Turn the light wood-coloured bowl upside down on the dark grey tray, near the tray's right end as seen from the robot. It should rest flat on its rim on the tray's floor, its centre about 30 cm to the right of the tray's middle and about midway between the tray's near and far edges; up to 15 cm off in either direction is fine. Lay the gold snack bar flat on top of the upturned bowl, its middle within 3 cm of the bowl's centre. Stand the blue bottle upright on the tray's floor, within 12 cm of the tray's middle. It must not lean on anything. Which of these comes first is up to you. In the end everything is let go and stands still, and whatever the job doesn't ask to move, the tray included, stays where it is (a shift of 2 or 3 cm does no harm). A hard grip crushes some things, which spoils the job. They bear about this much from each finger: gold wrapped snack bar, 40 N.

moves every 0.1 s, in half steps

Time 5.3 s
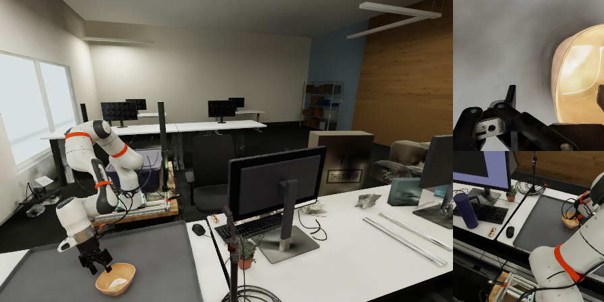C516 R366694432534594491591465477084e318556522

R509516498
R506512501
R501506502
hold
R496496501
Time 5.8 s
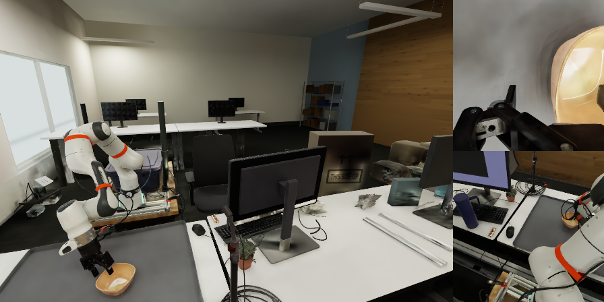C516 R367696432535593492590464477084e318558520

R498494501
R497494502
R497494502
R497496502
R498496504
R498496504
R498496504
R498496504
R498496504
R498496504
R498496504
R498496504
R498496504
R499498506
R499500506
R499500506
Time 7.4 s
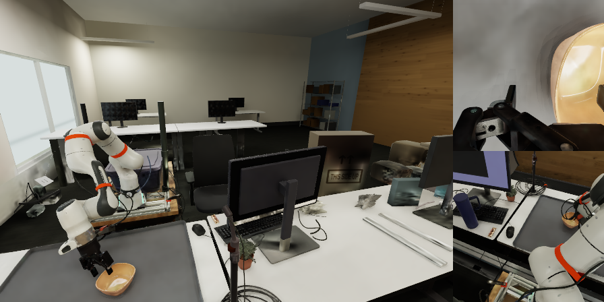C516 R366696432534593491591464477084e318557520

R501500504
hold
hold
hold
R500500500500500500460
